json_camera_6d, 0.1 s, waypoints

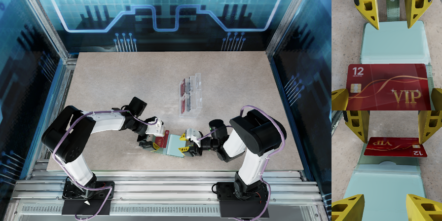R 70 149 964, -91 8 41, 14 -86 49, 41. L -30 120 968, 70 45 55, -19 86 -47, 85. Camera 933, -1 -51 -86
{"right": {"position": [0.070, 0.149, 0.964], "rotation": [-0.389, -0.501, -0.773, 0.141, -0.861, 0.488], "gripper": 0.041}, "left": {"position": [-0.030, 0.120, 0.968], "rotation": [0.687, -0.228, -0.690, -0.189, 0.861, -0.472], "gripper": 0.085}}

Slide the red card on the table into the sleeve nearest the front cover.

{"right": {"position": [0.072, 0.153, 0.967], "rotation": [-0.400, -0.508, -0.763, 0.141, -0.856, 0.497], "gripper": 0.042}, "left": {"position": [-0.030, 0.132, 0.976], "rotation": [0.702, -0.247, -0.668, -0.178, 0.847, -0.500], "gripper": 0.080}}
